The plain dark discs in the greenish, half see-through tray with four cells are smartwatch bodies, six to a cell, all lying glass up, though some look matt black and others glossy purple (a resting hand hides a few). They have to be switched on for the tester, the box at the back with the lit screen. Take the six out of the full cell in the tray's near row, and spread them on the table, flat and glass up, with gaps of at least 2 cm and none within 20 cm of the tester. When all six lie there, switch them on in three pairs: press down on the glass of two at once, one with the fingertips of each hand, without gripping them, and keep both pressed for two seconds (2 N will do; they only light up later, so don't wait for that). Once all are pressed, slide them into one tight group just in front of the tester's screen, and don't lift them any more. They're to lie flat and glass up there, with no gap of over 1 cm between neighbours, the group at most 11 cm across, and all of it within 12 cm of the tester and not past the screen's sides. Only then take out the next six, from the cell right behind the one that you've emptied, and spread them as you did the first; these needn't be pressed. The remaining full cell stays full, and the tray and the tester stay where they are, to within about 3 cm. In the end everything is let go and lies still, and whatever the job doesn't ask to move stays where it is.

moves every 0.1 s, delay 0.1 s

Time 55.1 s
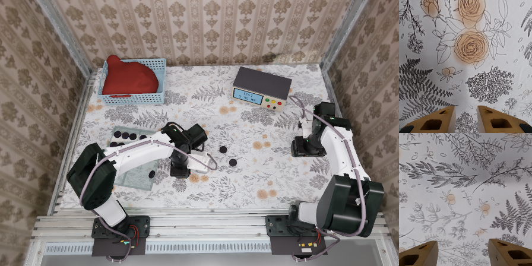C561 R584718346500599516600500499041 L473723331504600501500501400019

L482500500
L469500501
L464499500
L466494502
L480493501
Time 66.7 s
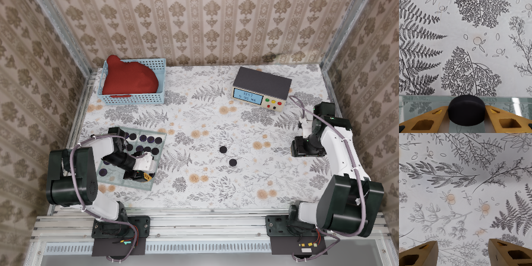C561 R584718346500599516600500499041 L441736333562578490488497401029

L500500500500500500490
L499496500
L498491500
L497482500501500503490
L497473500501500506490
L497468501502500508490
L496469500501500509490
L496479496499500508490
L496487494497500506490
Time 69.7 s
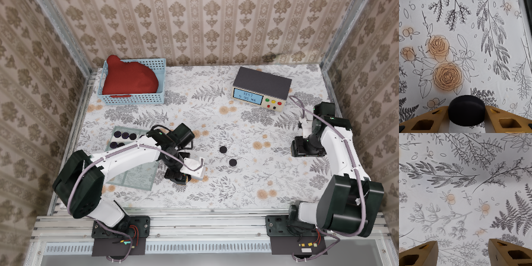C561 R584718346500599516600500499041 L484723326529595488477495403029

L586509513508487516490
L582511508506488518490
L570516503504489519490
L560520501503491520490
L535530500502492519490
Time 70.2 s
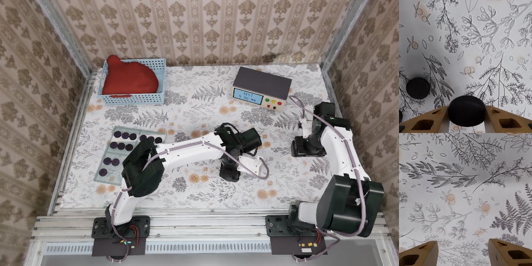C561 R584718346500599516600500499041 L522722328518598497482501402029

L517539501501493517490
L496547501500494515490
L491551504501495511490
L492545505501497507490
L496541505501498505490
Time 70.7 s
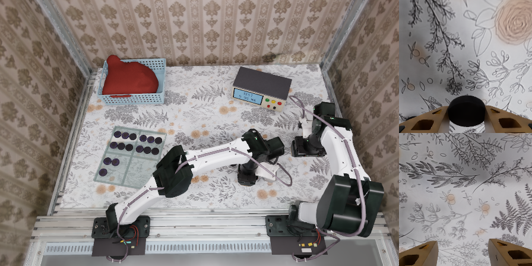C561 R584718346500599516600500499041 L529731326502600498487498401029

L503534507502498501514
L505531507502498501512
L503520507502498501508
L503510506502498501500
L502491507502498501500
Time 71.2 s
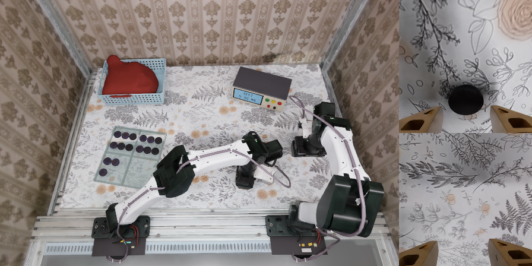C561 R584718346500599516600500499041 L529732326502600498487498401040

L500474507
L485478508502498502500
L468491508501498505500
L443502511500498506500
L433499517502498501500
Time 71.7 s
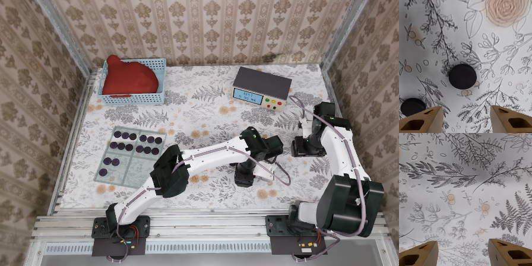C561 R584718346500599516600500499041 L522725324497600496488496401040

L428495527504498496500
L433495533506498492500
L436499532507500491500
L434504529506501493500
L431506528506502494500
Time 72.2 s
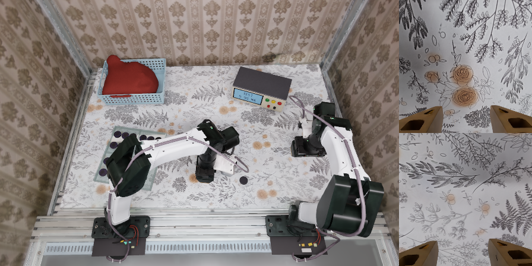C561 R584718346500599516600500499041 L487722329497600494495494400040

L430505528506503494500
L428505527506504495500
L426505526506504496500
L425506525506505497500
L422506524505506498500
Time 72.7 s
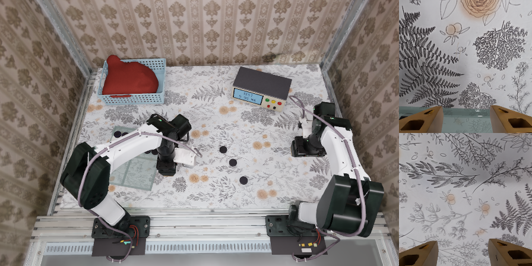C561 R584718346500599516600500499041 L458721336501600495499495400040

L421506522505507499500
L420507521504508500500
L419507519504508501500
L419507519504509501500
L428508516503510501500
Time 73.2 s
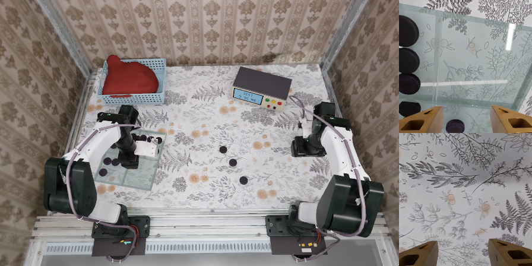C561 R584718346500599516600500499041 L421721343504600497505497400040

L437507515503510501500
L456510516503510502500
L469514516503509502500
L483521513502507502500
L488525511502505502500
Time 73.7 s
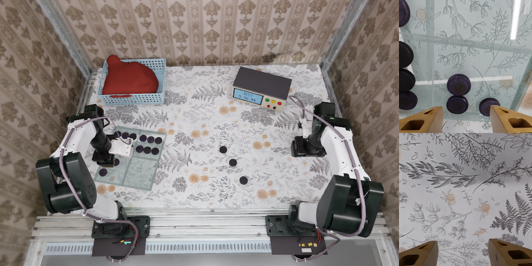C561 R584718346500599516600500499041 L405722345504600498499498400040

L491526509502503502500
L492525505
L492521503
L492517503
L492515502
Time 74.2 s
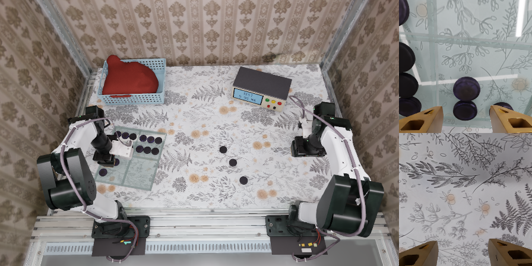C561 R584718346500599516600500499041 L405725347504600500496500400040

L493515501
L493515500
L494512500
L496507502
L497503503
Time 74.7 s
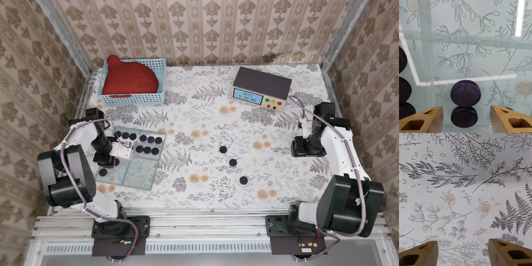C561 R584718346500599516600500499041 L404729347504600499496499400040

L499501501
hold
hold
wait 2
L500505498
L500511498
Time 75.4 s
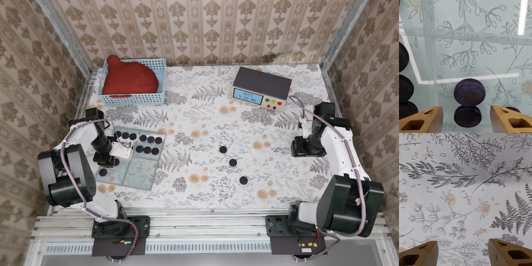C561 R584718346500599516600500499041 L403729347503600500496500400040

L500515498
L499516500
L499513503
L499510505
L499506505502500500478
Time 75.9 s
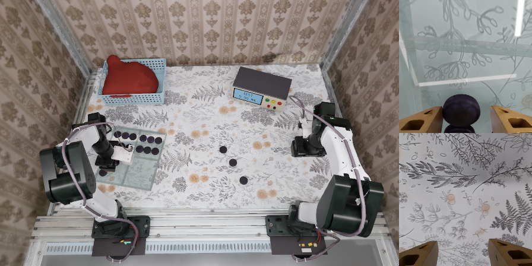C561 R584718346500599516600500499041 L403735345503600498496498400040

L499502504502500500478
L500502501500500500489
L500502501500500500490
L500502501500500500490
L500502501500500500490
L500497500
L500492501
L500481501
L500470500
L500464500
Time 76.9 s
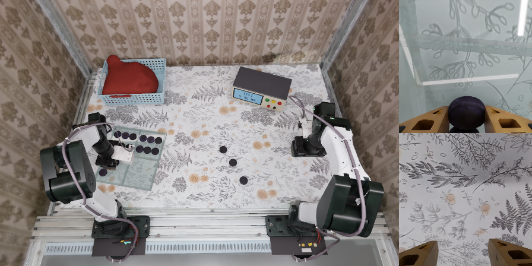C561 R584718346500599516600500499041 L403734347503600499496499400028

L501462499
L501469497
L502477495
L502482495
L501484496
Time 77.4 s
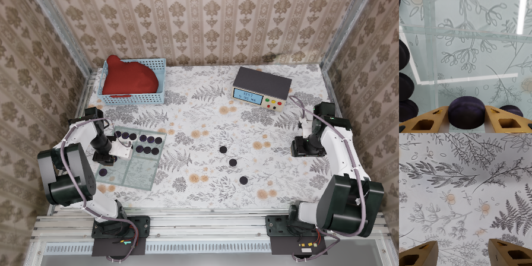C561 R584718346500599516600500499041 L403729347503600499496499400028

L501484498
L501484499
L501485499
L501490499
L501496498
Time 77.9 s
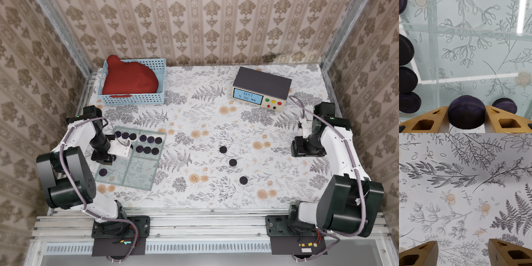C561 R584718346500599516600500499041 L403725347503600500496500400028

hold
hold
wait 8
L506501504
L512501506
L529501513
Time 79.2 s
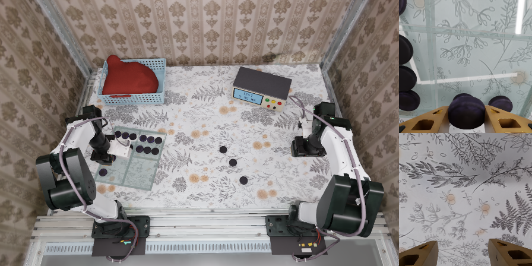C561 R584718346500599516600500499041 L404724347503600500496500400028

L545502518
L562504524
L570506526498495499490
L574507527497493499490
L575506527497491499490
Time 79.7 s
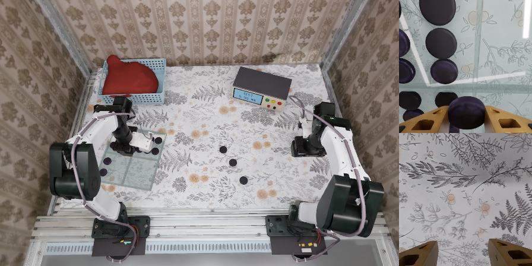C561 R584718346500599516600500499041 L428723358502600502488502401028

L574507525497491500490
L574507523496491500490
L565511518496491500490
L556514515495492501490
L537525506495493502490
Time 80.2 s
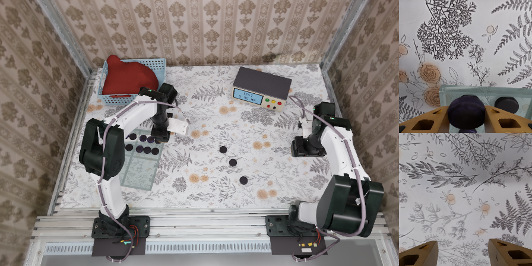C561 R584718346500599516600500499041 L459724371504600504491504400028

L524533502495494502490
L509540496495495502490
L504542499497496501490
L503537501499497500490
L503533500
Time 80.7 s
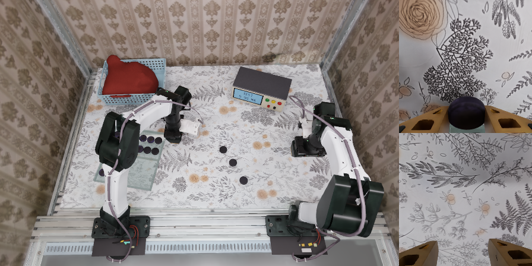C561 R584718346500599516600500499041 L464732371502600500495500400028

L503526500500498499514
L503522500500498499512
L502509499499498500509
L502497498
L500479497
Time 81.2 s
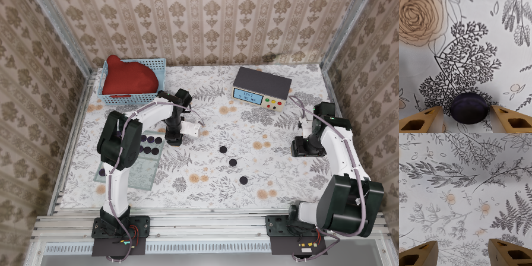C561 R584718346500599516600500499041 L464735372502600501495501400040

L498461496
L483465488498497500500
L468473479498496500500
L446485466498495500500
L428495460497493501500
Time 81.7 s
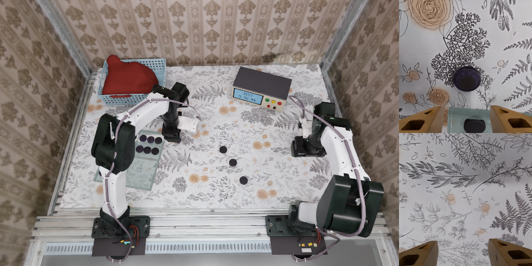C561 R584718346500599516600500499041 L458724368502600501499501400040

L419501458498493500500
L422501464501495499500
L424501467503497498500
L426501469504498498500
L426503468503499499500
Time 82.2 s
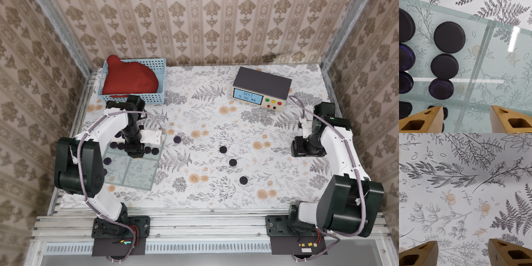C561 R584718346500599516600500499041 L427722351501600497513497401040

L426504467503500499500
L432505469503501499500
L439505471502503499500
L458508480502505499500
L474511487502507500500
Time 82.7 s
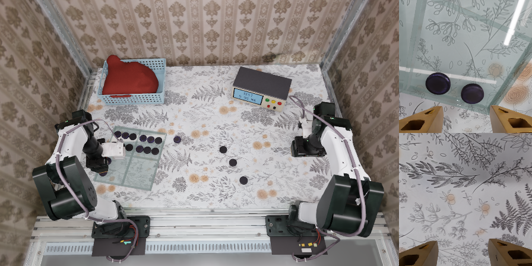C561 R584718346500599516600500499041 L397721338503600499525498403040

L490518494502507500500
L497523498502506500500
L498522500502504500500
L498520501502502500500
L498515502
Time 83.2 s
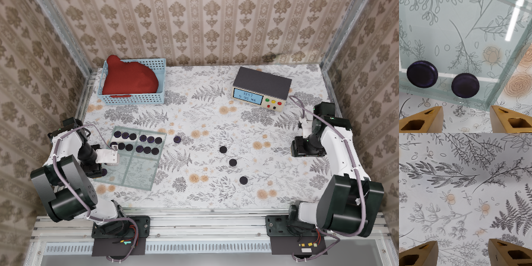C561 R584718346500599516600500499041 L393726335502600500519499402040

L498513500
L499512499
L500512498
L501512497
L501512497
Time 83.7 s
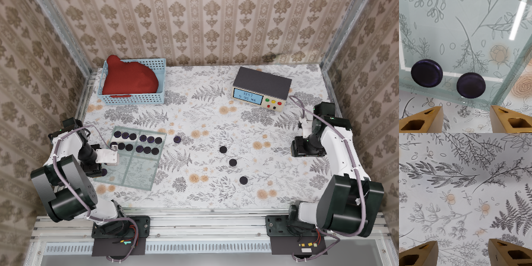C561 R584718346500599516600500499041 L393727336501600501519501402040

L501510497
L500505500
hold
hold
hold
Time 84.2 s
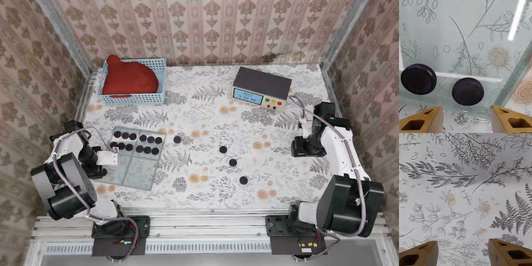C561 R584718346500599516600500499041 L392729336502600500519500402040

hold
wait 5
L502506499
L502511499
L501515499
L500515501
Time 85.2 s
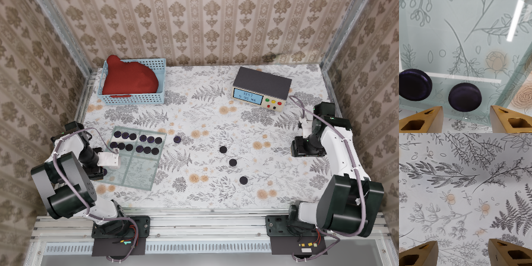C561 R584718346500599516600500499041 L393732334503600498519498402040

L499512504
L498510505
L498506504502500501478
L498504502501500501478
L498502501501500501488
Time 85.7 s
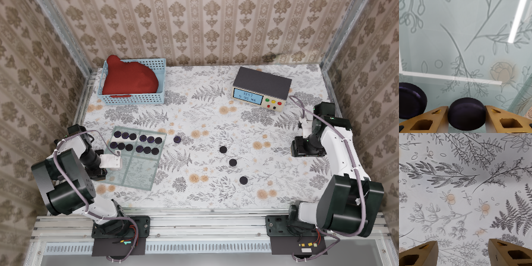C561 R584718346500599516600500499041 L393735335504600500519499402029

L499502500500500501490
L499502500500500501490
L499502500500500501490
L499497500
L499492500
L499481500
L499471500
L499464500
L499461500
L500470498
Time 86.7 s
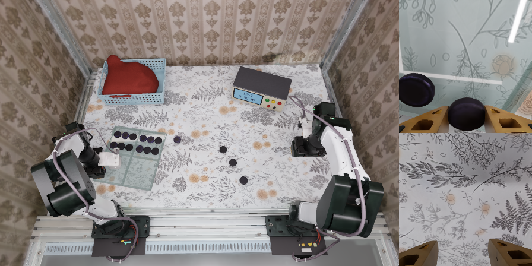C561 R584718346500599516600500499041 L393730337503600501519501402029

L502479495
L502484495
L501485496
L500485498
L500485499
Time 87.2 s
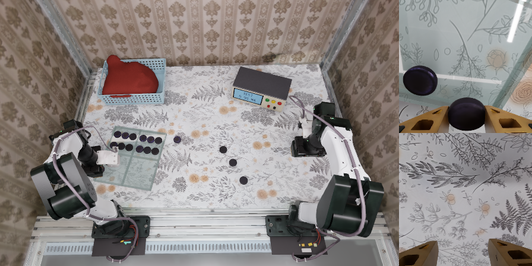C561 R584718346500599516600500499041 L393728336504600500519499402029

L499486499
L500491499
L500496498
L500500498
hold
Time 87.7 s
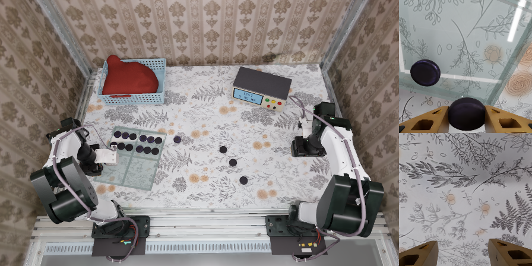C561 R584718346500599516600500499041 L393725335504600500519500402029

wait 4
L506500503
L513500505
L532500509
L550500513
L568501516
